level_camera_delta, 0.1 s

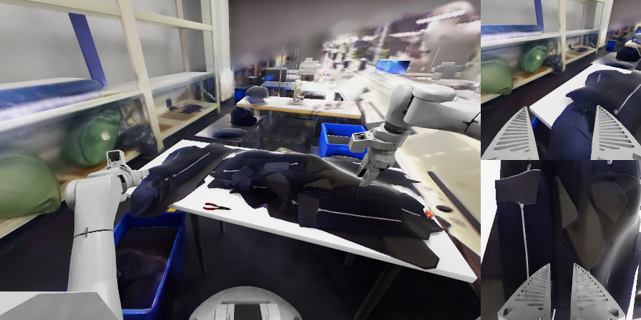R 459 431 601, 6 96 28, 20 -29 94, 38. L -449 445 653, -36 45 81, 92 2 40, 119. Base. Camera 582, 0 50 87, 100 0 0

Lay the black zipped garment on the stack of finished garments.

R502502502500499500502 L500500500500500500500
